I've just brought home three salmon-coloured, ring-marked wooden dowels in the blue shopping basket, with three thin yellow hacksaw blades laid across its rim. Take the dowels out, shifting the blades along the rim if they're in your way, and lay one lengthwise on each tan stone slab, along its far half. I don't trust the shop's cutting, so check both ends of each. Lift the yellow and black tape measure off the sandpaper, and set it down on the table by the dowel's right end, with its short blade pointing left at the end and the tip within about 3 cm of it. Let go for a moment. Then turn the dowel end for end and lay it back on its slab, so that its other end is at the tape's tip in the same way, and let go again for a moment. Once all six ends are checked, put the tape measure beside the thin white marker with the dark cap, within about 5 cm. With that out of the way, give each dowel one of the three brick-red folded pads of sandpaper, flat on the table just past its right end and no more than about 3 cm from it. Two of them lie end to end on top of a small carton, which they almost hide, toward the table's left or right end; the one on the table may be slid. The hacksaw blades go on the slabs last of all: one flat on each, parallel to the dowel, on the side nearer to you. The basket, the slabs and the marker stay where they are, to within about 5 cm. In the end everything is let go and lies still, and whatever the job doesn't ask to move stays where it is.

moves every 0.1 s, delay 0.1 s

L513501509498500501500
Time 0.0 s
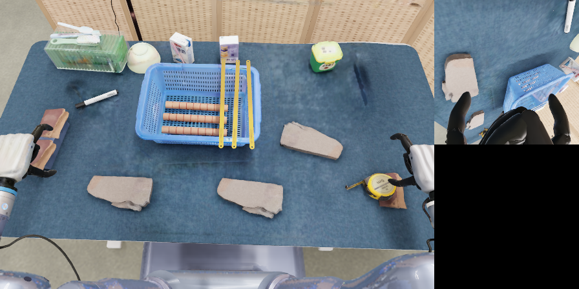C563 R608672327446573541501452588097e623602248 L394665331556572541494454589096e380593252

L525502518495500503500
L544501529492502503495
L552502535491502504495
L561502540490503504484
L563503540490503503485
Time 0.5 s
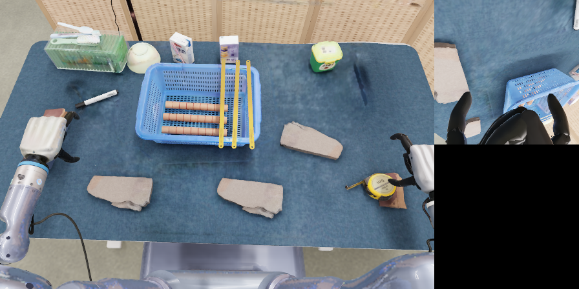C563 R608672327446573541501452588097e623602248 L410667342548582532497465594089e383591264

L565502541490504503479
L564503541489504504486
L565503542489505505479
L563505543490506505485
L559511543491506505489
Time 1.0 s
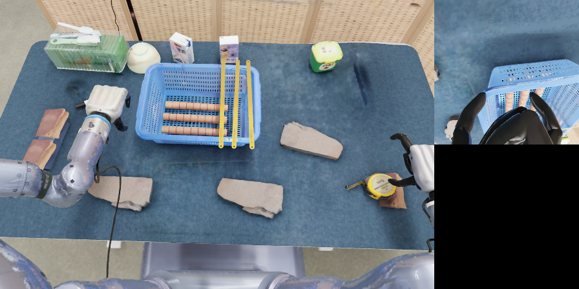C563 R608672327446573541501452588097e623602248 L439670362539591512505485599051e399590290

L555518542491507505500
L546528542490507505500
L537535543490507504500
L526534535491506503500
L520529528493505502500
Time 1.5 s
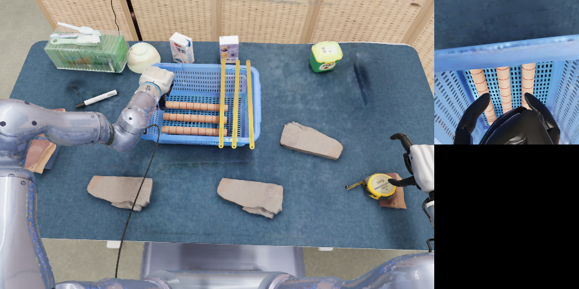C563 R608672327446573541501452588097e623602248 L461683382531595492517503599043e424593305

L514521521495503501500
L511516515497503501500
L507508508
L503503502
hold
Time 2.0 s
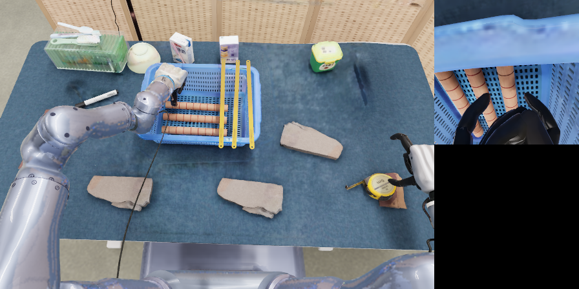C563 R608672327446573541501452588097e623602248 L466691390528595484521510597043e438600307

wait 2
L500508499
L500516498
L501521496
L501520497
L500514498
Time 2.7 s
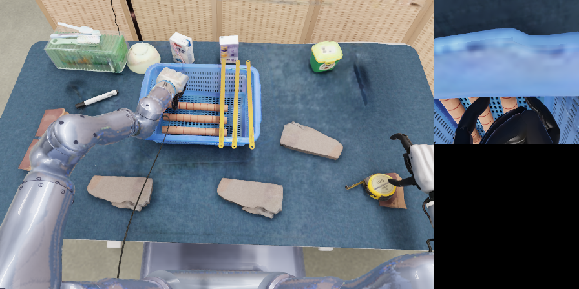C563 R608672327446573541501452588097e623602248 L466697390527595485521510597043e439605306

L500510498
L500504499500499499467
L501502499499500499467
L500501500500500500490
L500500500500500500490
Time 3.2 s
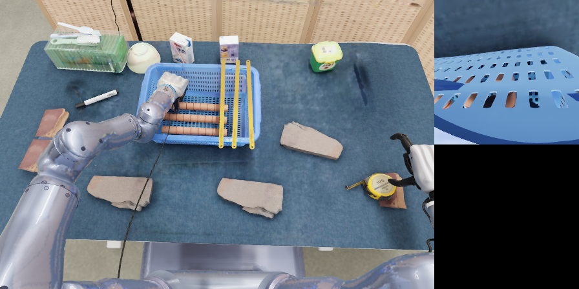C563 R608672327446573541501452588097e623602248 L466700389528595484521510597022e440608305

L500500500500500500490
hold
hold
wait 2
R487497505496498500500 L500490500
R475493511493497501500 L500479499
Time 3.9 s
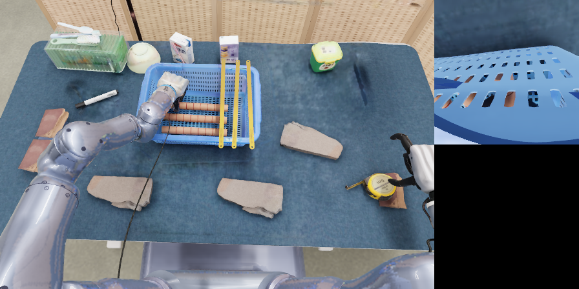C563 R607672327446574540500453588097e623600249 L466700389528595484522510597022e440606305

R458487519489494502500 L496468496501501505490
R448486524485493502500 L494464490502503509490
R440483527484493501481 L493463482502506512490
R439482527484493501481 L489463478503507514490
R440482525485494501479 L485466477503507512490
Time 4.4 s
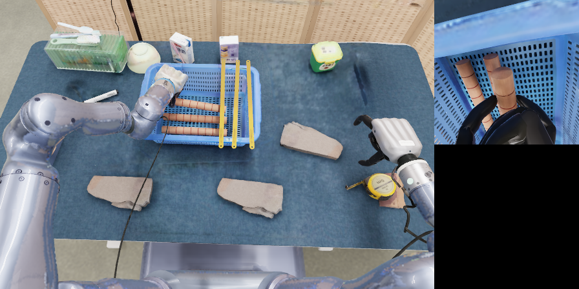C563 R585667338442579517492474596084e620584262 L464685383515598484526512596022e435591307

R443483523486495500489 L482469477503507510490
R445484519488497500484 L480473477502504506490
R447484517490499499490 L480476478502502502490
R447484512491501499485 L485477479501501498490
R445483509492502499489 L491477480501499494490
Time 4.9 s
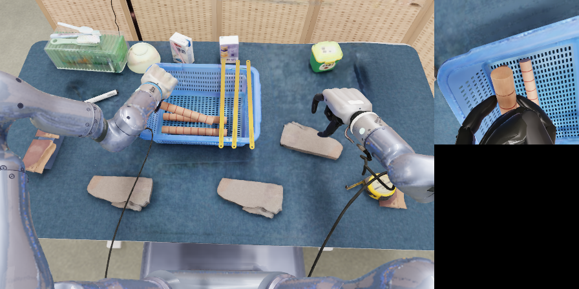C563 R558659348442582496488496599054e605568281 L456672370503599487533512594022e426576305

R443484505493503498492 L504481479501498492490
R441483503495504497500 L512486478501497492490
R435490498496506496500 L527492476501497492490
R431497495495507496500 L534495476501496492490
R435506490495507496500 L540499477501496492490
